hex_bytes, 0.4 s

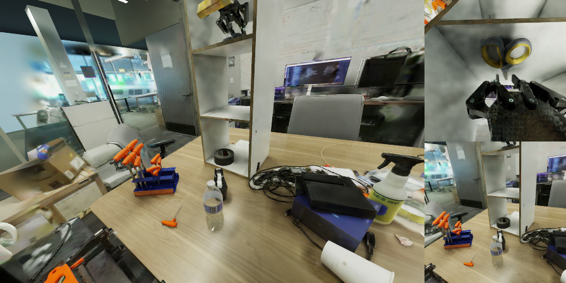R 130 -158 717, 47 74 48, -75 5 66, 37. Camera 487, -3 41 91, 100 8 0

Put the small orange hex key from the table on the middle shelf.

8EF85558085D6737BC88F
